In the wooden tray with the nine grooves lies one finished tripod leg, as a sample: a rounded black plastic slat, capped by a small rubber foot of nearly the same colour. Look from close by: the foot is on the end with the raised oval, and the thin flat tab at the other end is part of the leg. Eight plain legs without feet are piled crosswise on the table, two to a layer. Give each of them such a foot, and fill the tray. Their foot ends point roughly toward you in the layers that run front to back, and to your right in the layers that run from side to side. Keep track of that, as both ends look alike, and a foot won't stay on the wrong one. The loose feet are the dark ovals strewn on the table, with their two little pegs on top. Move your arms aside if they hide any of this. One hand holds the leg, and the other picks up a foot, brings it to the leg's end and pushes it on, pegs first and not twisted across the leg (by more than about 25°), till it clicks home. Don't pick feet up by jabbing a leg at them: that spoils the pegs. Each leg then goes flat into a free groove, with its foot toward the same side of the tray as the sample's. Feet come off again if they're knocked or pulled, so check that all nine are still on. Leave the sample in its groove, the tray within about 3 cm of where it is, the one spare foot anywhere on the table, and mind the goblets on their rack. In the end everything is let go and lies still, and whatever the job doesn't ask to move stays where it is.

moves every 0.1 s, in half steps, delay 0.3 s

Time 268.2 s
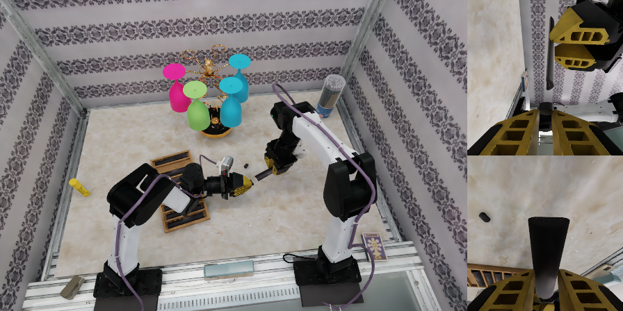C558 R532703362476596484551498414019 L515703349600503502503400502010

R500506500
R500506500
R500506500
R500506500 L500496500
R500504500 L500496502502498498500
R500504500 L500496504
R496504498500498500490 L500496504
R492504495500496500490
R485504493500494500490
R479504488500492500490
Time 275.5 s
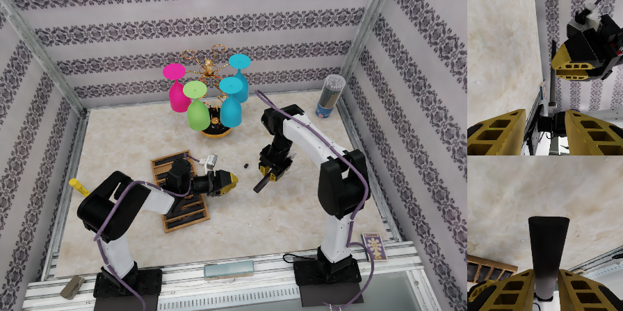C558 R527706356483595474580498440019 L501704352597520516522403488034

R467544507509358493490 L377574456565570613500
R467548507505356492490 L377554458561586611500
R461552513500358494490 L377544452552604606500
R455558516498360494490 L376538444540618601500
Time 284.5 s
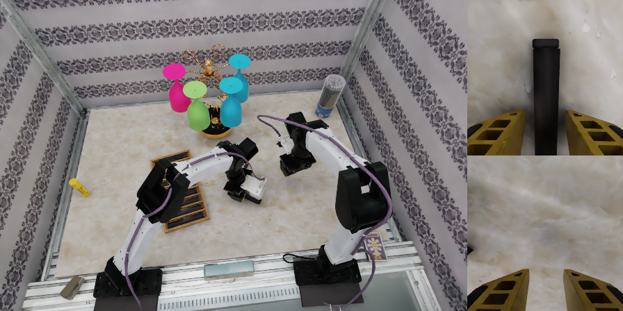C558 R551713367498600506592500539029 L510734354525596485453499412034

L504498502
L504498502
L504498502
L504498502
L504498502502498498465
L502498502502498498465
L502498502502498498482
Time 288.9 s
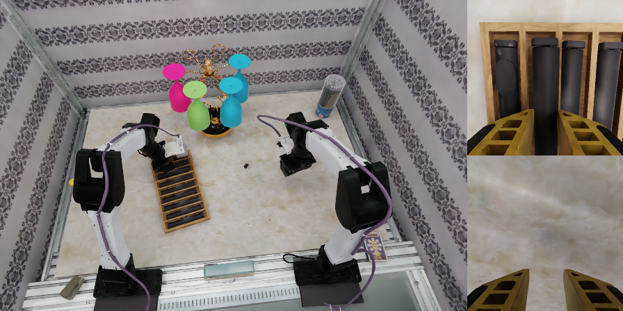C558 R551713367498600506592500539029 L441729382529595508531499405019

L502496506
L502496504
hold
hold
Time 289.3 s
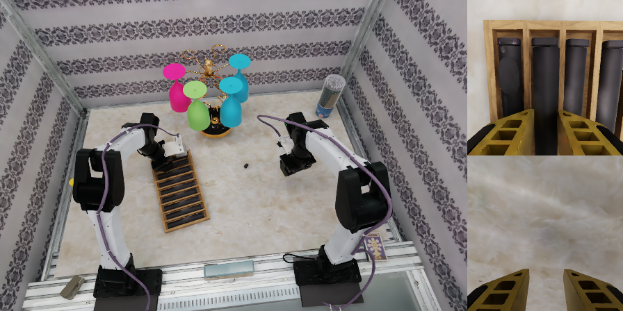C558 R551713367498600506592500539029 L441729383528596509531499405019

hold
hold
L500502498498502500514
L500502498498502500513
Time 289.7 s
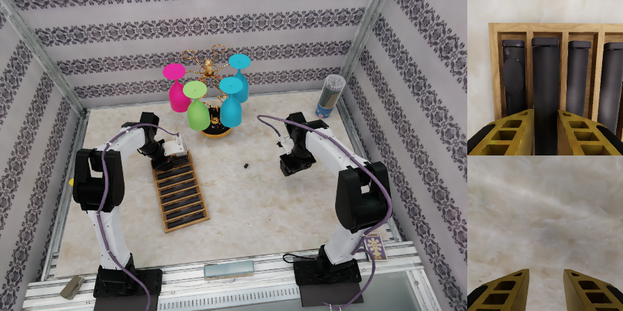C558 R551713367498600506592500539029 L441728384528595510531500405019

L500500498498502500511
L500500494
L500500494
L500500494
L500500494
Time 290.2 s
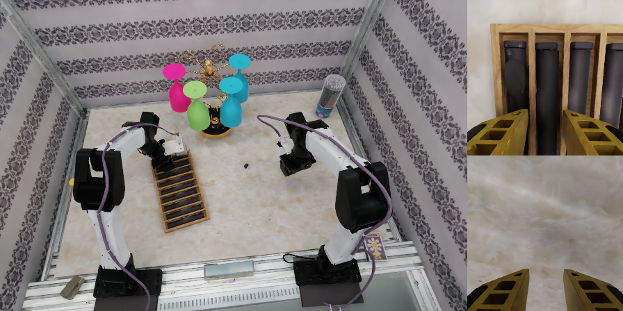C558 R551713367498600506592500539029 L441729384528595510531500405030

L500500494
L500500496
hold
hold
hold
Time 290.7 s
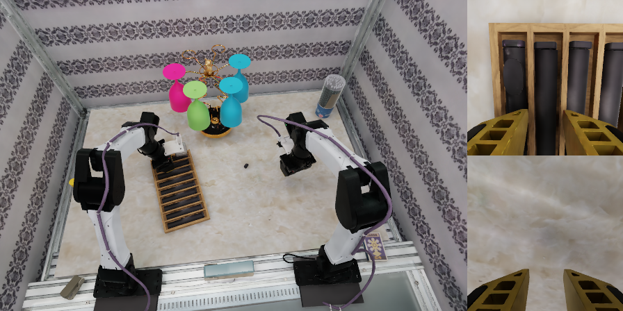C558 R551713367498600506592500539029 L441729384528595509531500405030

L499494490496500502500
L497486482492500501500
L494464475492500503500
L492442473494500506500
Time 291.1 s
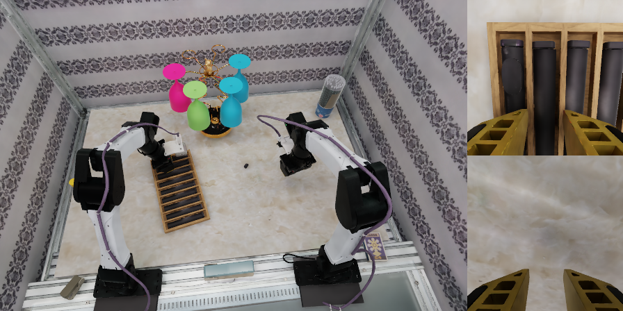C558 R551713367498600506592500539029 L441728383528596508531499405030

L488416453495500510500
L485392433497500514500
L485372409499500516500
L483368390499500518500
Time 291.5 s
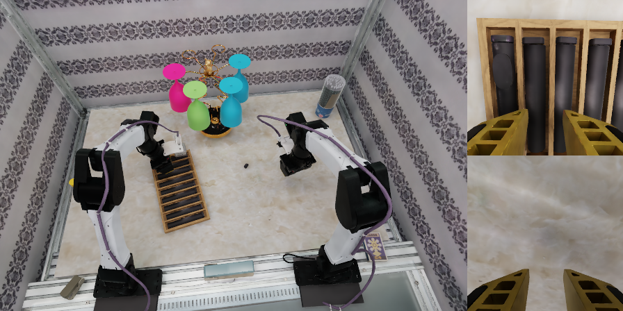C558 R551713367498600506592500539029 L440726380527596503531494405030

L487386387499500516500
L491408387495500516500
L493440411493498511500
L493462433495496510500
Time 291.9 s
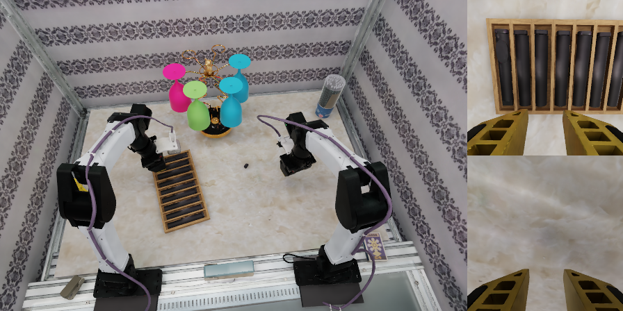C558 R551713367498600506592500539029 L438707371522597506531499405030

L493482455495494508500
L497492468498494506500
L498496474498496504500
L498496478
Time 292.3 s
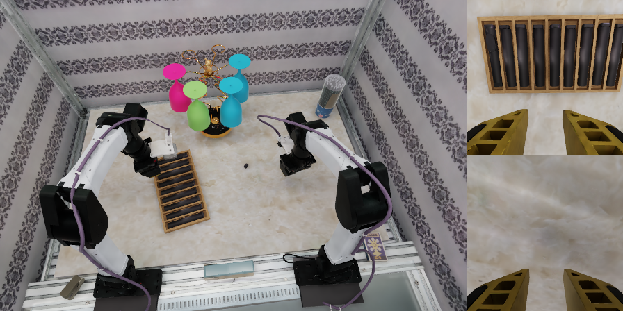C558 R551713367498600506592500539029 L437697362518598505529500404030

L498494478
L500494480
L499494484
L501496490
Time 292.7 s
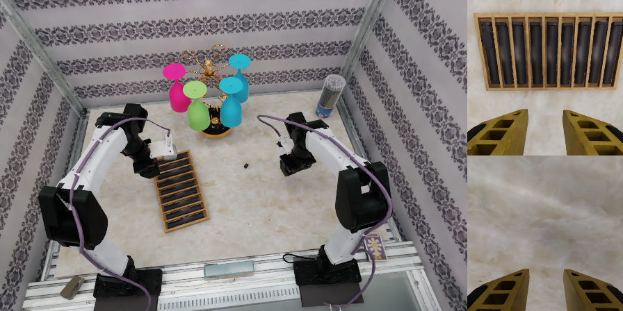C558 R551713367498600506592500539029 L437696360517598504530499405030

L498500496
hold
hold
hold
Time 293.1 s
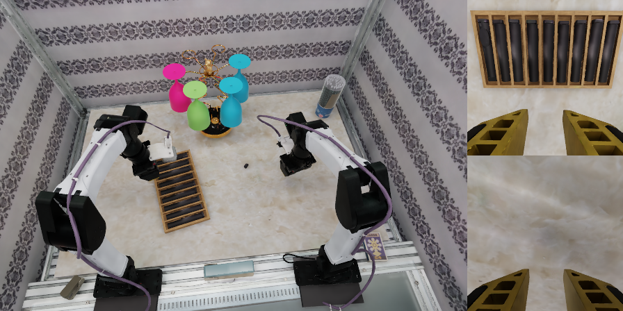C558 R551713367498600506592500539029 L437695358516599505531499405030

hold
hold
hold
hold
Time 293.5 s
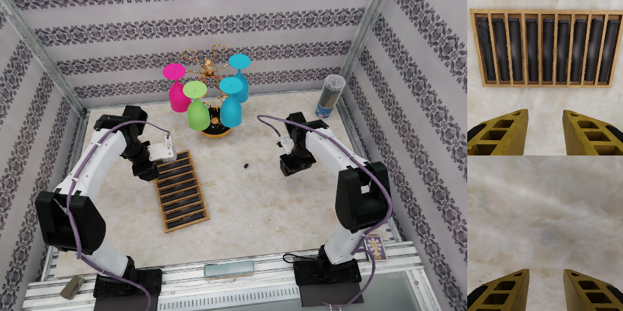C558 R551713367498600506592500539029 L437695358516599504531499405030

hold
hold
hold
hold
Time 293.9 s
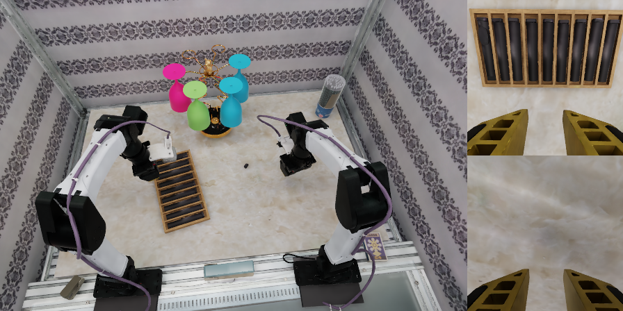C558 R551713367498600506592500539029 L437695358516599504531499405030

hold
hold
hold
hold
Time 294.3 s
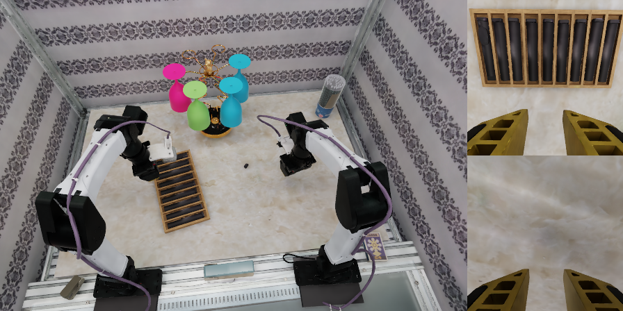C558 R551713367498600506592500539029 L437695358516599504531499405030

done
